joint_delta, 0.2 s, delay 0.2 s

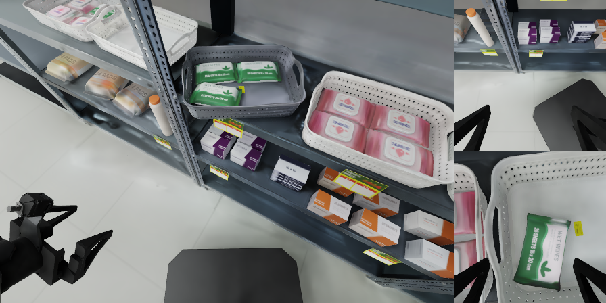R joints 27 53 -27 -116 -50 -42 70, 386 -554 110, 43 -33 -84, -60 -80 0, 96. L joints 7 -90 -81 138 55 34 5, 299 292 61, 62 -34 -71, -50 -87 -1, 93. Torso joints 40. Base. Camera 219 25 466, 50 -1 -87, -1 -100 0

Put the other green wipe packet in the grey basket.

R519505485520478486485502 L500500500500500500500501 B500500500
